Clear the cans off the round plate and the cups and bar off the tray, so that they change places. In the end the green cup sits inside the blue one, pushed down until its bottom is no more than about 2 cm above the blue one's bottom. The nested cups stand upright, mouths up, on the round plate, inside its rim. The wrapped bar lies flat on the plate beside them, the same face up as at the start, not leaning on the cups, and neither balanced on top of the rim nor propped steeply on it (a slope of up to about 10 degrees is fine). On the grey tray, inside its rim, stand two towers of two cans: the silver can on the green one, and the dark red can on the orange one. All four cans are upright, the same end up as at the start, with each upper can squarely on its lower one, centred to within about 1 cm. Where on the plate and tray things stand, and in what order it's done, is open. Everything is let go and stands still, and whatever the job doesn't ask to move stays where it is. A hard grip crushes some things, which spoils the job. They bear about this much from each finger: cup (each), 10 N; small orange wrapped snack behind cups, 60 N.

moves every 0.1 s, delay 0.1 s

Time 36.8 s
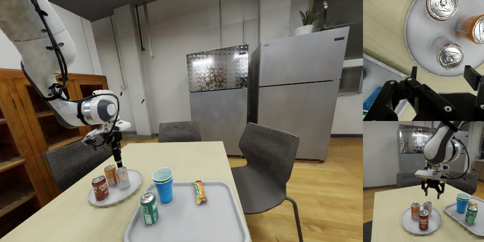C514 R415587397501600500456500590076e422451302

R491510513500507501500
R491510512500507501500
R491510511499507501500
R492510510499507501500
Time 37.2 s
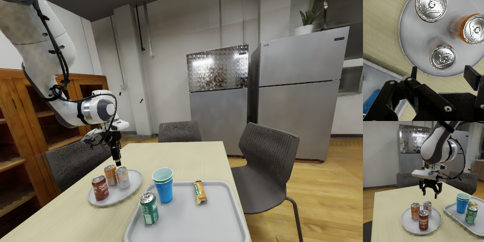C514 R413587399501600501459500591076e421452304

R494510508499506502500
R496510506499505502500
R497511505499504502500
R498510504499503501500
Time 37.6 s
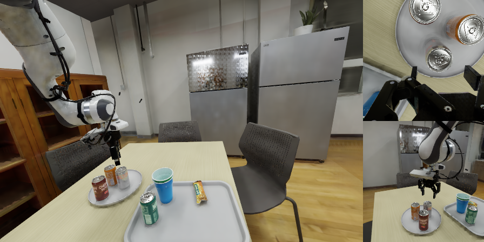C514 R412587401501600500462500592076e420453305

R497510504500503501500
R498509503500503501500
R498507503
R499503503
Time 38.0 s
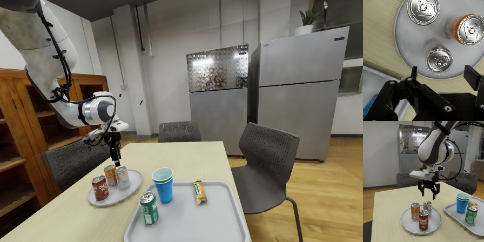C514 R412590401500600499464501593076e420454306

R500501502
hold
hold
hold
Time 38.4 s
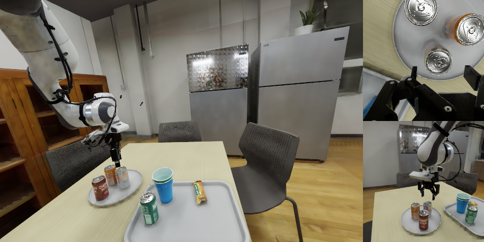C514 R412590402500600499465501594076e420455307

R499509501
R499519503
R499528502
R500532502
R500530502
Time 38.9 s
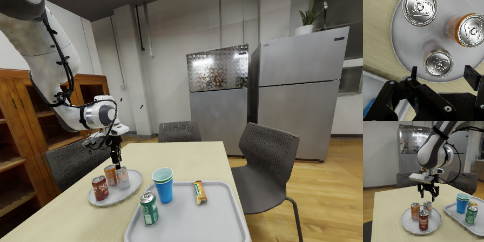C514 R411594402500600500465500594076e420457308

R500525503
R500519504
R500514504
R500512504
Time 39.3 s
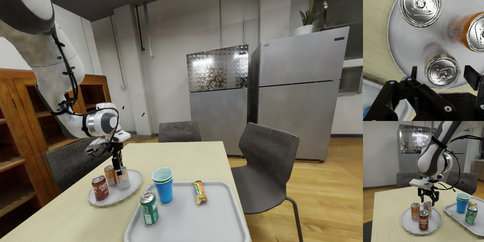C514 R411602402500600500465500594076e419461312

R500511503
R500510502
R500509501
R500509501
